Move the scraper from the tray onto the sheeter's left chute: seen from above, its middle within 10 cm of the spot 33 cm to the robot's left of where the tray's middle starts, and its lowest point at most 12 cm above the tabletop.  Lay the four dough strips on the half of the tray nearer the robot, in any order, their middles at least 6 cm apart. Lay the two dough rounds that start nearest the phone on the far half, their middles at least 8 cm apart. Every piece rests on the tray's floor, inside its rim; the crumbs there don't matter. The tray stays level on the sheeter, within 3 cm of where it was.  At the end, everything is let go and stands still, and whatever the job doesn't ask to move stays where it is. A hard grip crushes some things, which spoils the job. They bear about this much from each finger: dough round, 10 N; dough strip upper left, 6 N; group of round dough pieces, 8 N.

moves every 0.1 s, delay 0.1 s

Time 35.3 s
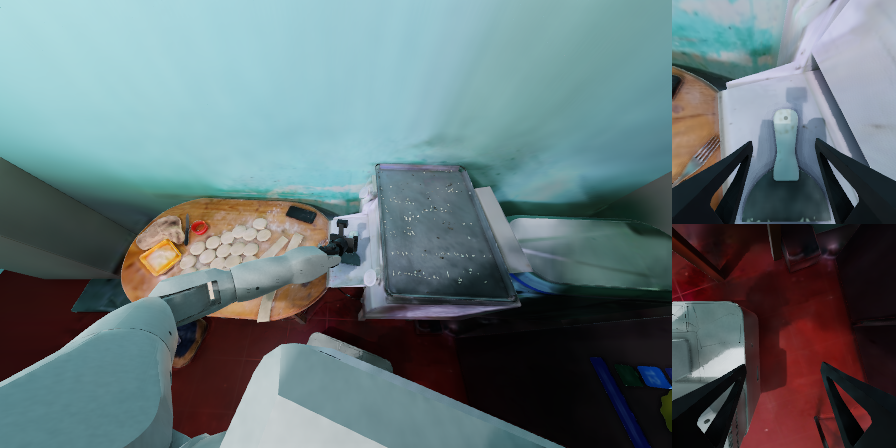C558 R597790192512594533594500466089e552640150 L510702359535565567594478473074e403628272 E518558

L466503475496499503500e473491481
L466506474495499504500
L466506473494500504500
L466504476495499504500
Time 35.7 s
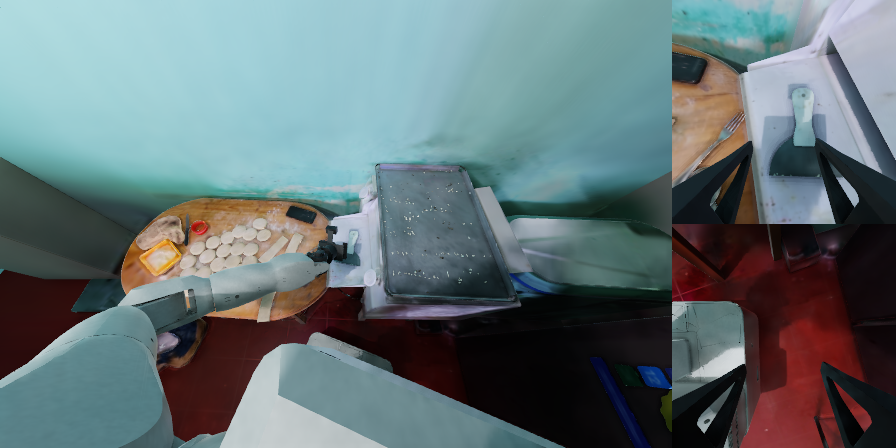C558 R597790192512594533594500466089e552640150 L497702349532571563595480475074e391623266 E518558

L464503478495499505500
L465503477495499504500
L466502477495499504500e477486485
L465503477494498505500e478486485
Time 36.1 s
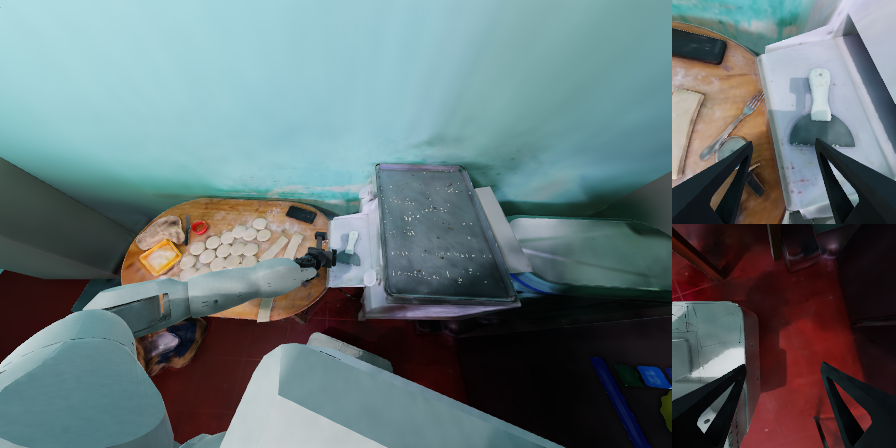C558 R597790192512594533594500466089e552640150 L484701342527575560596483478074e382616263 E518558

L466505473493498505500
L467506471493499504500
L466504475494499505500
L465502478495499505500
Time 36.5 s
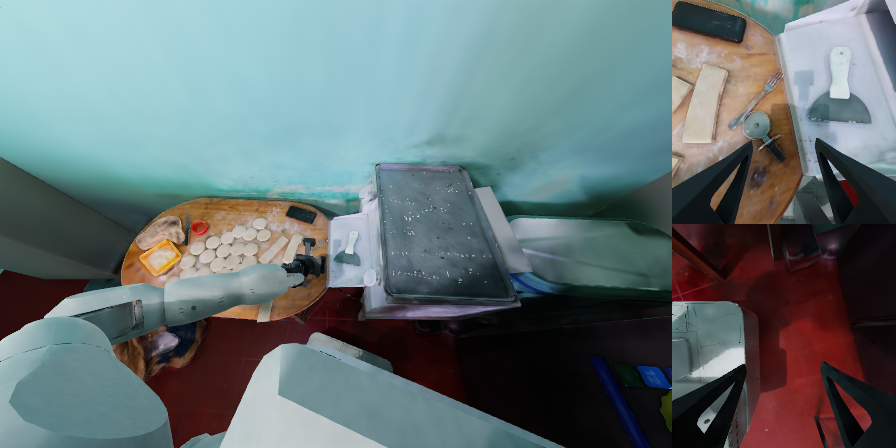C558 R597790192512594533594500466089e552640150 L474702333523581554597486481074e375610259 E518558

L466501478495499504500
L466501477494499504500
L466501477494498505500e482479491
L466501478495498505500e483479491
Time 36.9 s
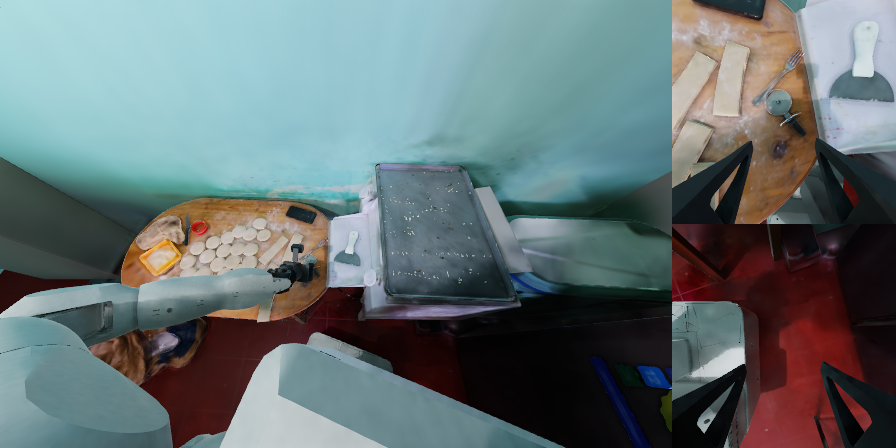C558 R597790192512594533594500466089e552640150 L462702325517585549598489484074e367601257 E518558

L467504473494499504500
L466505471493499504500
L466502476495499505500
L467500477496499504500
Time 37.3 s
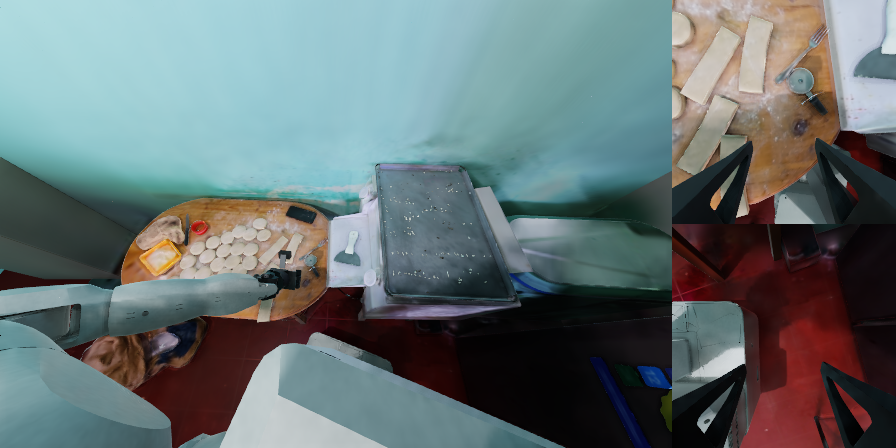C558 R597790192512594533594500466089e552640150 L448702315511590543599494486074e361591256 E518558

L468500477495499503500
L466501476495499504500
L466501477496499504500
L468502477496500503500
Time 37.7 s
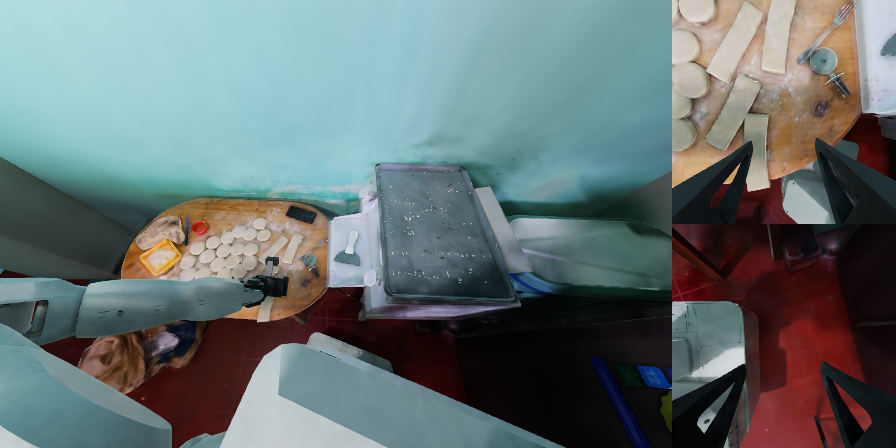C558 R597790192512594533594500466089e552640150 L437702308507592539599497489074e356582257 E518558

L467504475496500503500
L468510477497499503500
L473514480497499503500
L482513486498500502500
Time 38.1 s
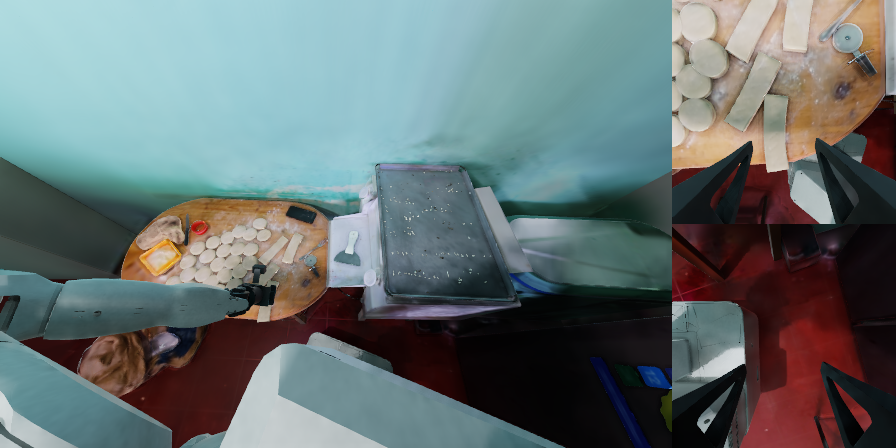C558 R597790192512594533594500466089e552640150 L426703300505593535599499489074e354573258 E518558

L489514492
L493515496
L494516497
L497514496
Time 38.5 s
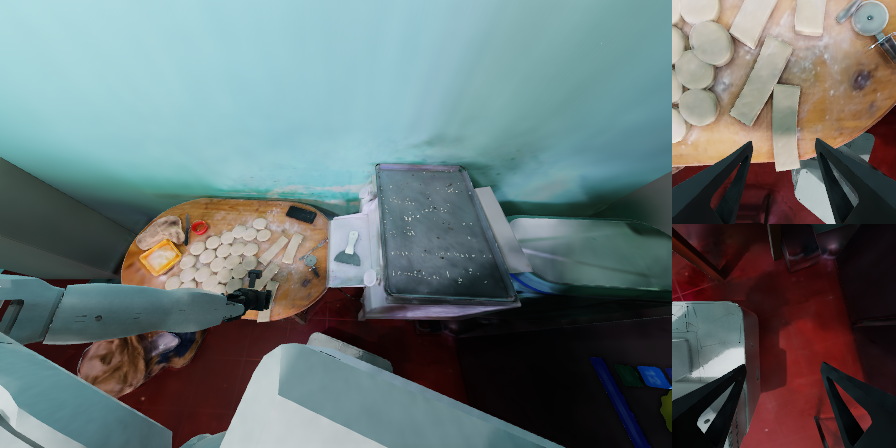C558 R597790192512594533594500466089e552640150 L422709297504594535599500489074e354574256 E518558

L498509497
L499508498
L499508498
L499510498
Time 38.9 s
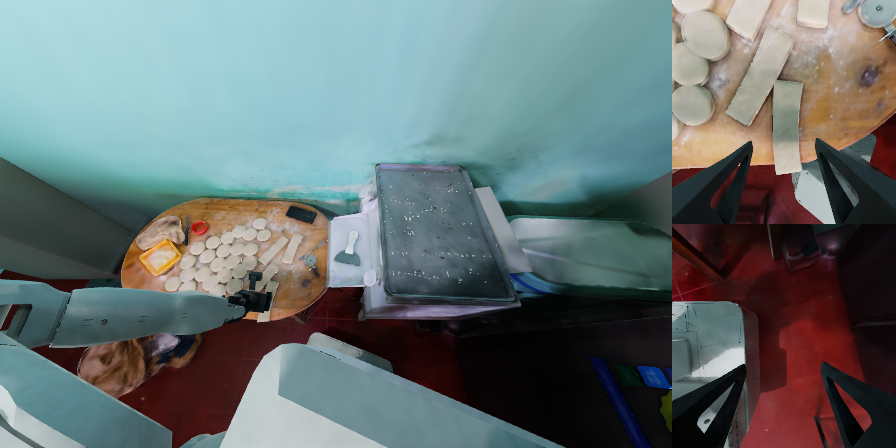C558 R597790192512594533594500466089e552640150 L421712297504594535599500489074e354577255 E518558

L500510498e502511492
L500510499e502511492
L499508496
L498507492
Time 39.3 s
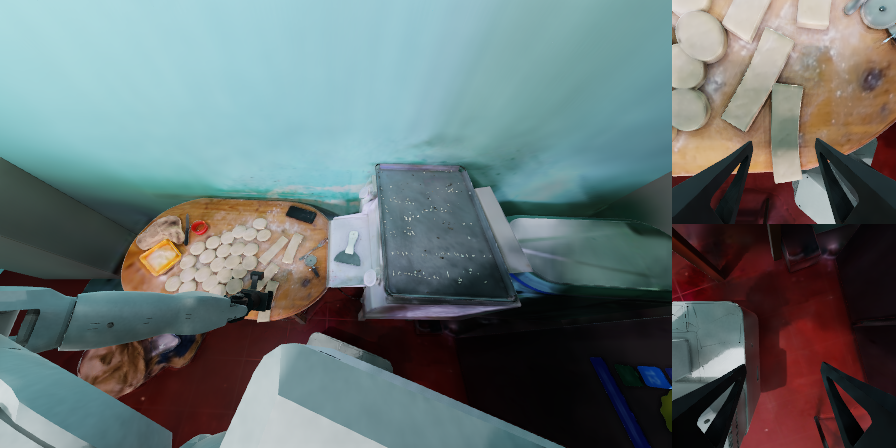C558 R597790192512594533594500466089e552640150 L422714298504593535599500489074e355580253 E518558

L498503496
L498502498
L498502498
L498502498
L499502498
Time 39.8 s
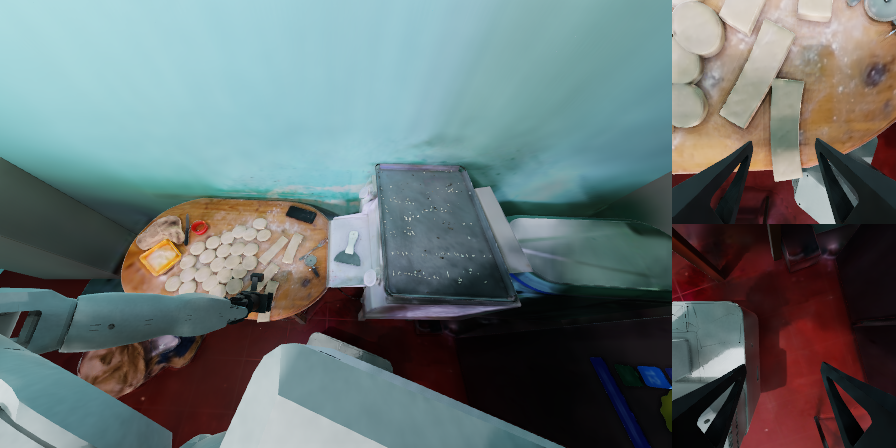C558 R597790192512594533594500466089e552640150 L422715297504594535599500489074e355580252 E518558

L499502499
hold
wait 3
L501511501500500500488
L502519502500500500488
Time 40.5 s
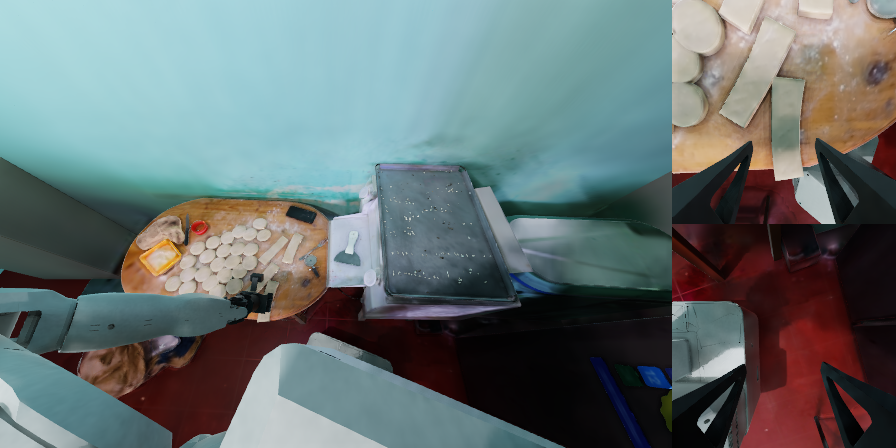C558 R597790192512594533594500466089e552640150 L421716297503594534599501489068e355581252 E518558

L504516501499500499494
L506513501
L503512503
L501514502
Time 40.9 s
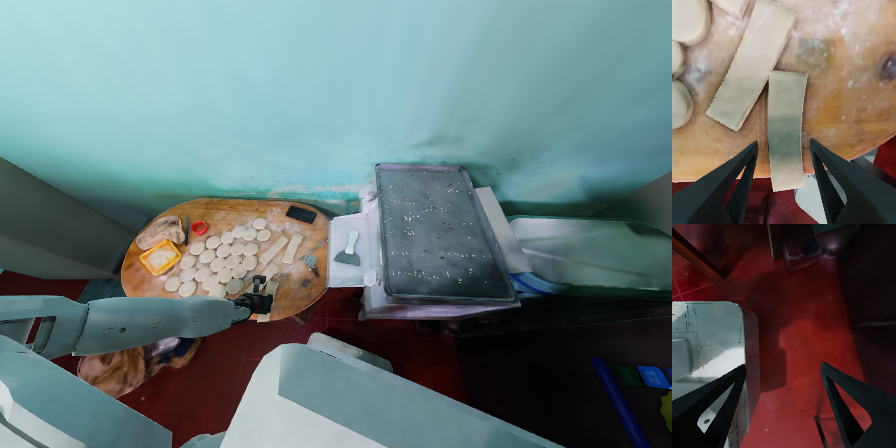C558 R597790192512594533594500466089e552640150 L421721297504594533599500489061e357586250 E518558

L503509500
L503507500
L502507501
L501509501
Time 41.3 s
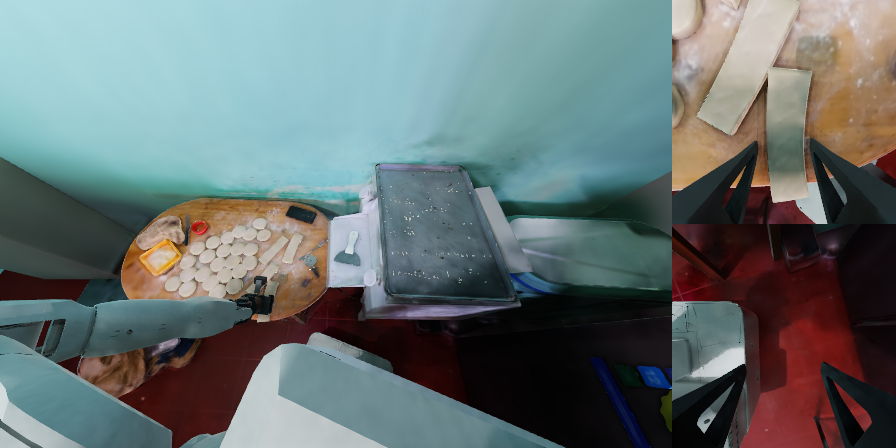C558 R597790192512594533594500466089e552640150 L421725297503594533599500489061e358589249 E518558

L503509500
L502509500
L502506501
L502504501
